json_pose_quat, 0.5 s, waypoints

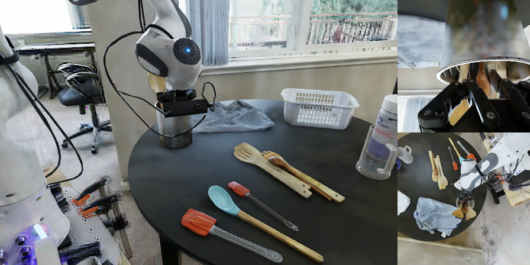R 525 145 161, 34 66 -67, -89 46 0, 30. Camera 10 -572 495, 59 67 -46, 74 -67 -2
{"arm": {"position": [0.525, 0.145, 0.161], "rotation": [0.347, -0.475, 0.780, 0.213], "gripper": 0.030}}

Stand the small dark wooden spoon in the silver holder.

{"arm": {"position": [0.496, 0.089, 0.245], "rotation": [0.344, -0.476, 0.781, 0.212], "gripper": 0.073}}
